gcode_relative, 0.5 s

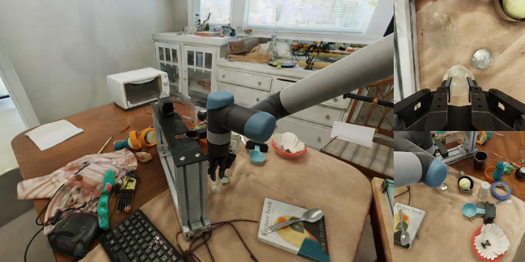R 643 166 75, 0 0 -100, -36 -93 1, 22. Camera 295 576 579, 63 -58 -51, -68 -73 -2

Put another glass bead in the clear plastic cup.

G91 G1 X0.0 Y-0.4 Z13.0
